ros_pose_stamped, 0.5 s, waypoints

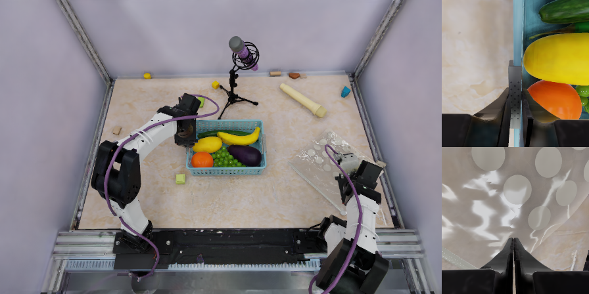R 159 -416 30, 47 -24 -85, 6 -95 30, 0. L 344 164 84, 36 2 -93, 1 -100 -2, 12. Camera -159 13 964, 48 3 -87, 0 -100 -3
right_pose: {position: {x: 0.1590, y: -0.4160, z: 0.0302}, orientation: {x: 0.960, y: 0.064, z: 0.234, w: 0.141}}
right_gripper: {position: 0.0000}
left_pose: {position: {x: 0.3439, y: 0.1637, z: 0.0840}, orientation: {x: -0.983, y: -0.006, z: -0.181, w: 0.010}}
left_gripper: {position: 0.0123}

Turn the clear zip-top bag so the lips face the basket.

right_pose: {position: {x: 0.1413, y: -0.3994, z: 0.0200}, orientation: {x: 0.967, y: 0.038, z: 0.213, w: 0.132}}
left_pose: {position: {x: 0.3491, y: 0.1719, z: 0.0851}, orientation: {x: -0.978, y: -0.014, z: -0.206, w: 0.015}}
left_gripper: {position: 0.0273}
